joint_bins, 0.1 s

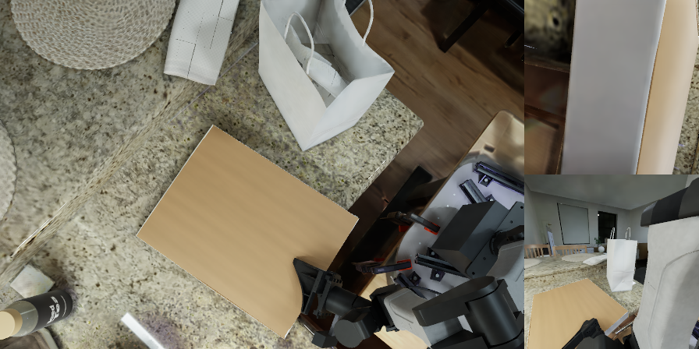R joints 64 136 48 48 40 -63, 300 300 30, 83 25 -50, 47 17 87, 70. Camera 422 309 1066, 8 -11 -99, -78 -63 0

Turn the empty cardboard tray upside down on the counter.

128 127 128 126 127 128 240
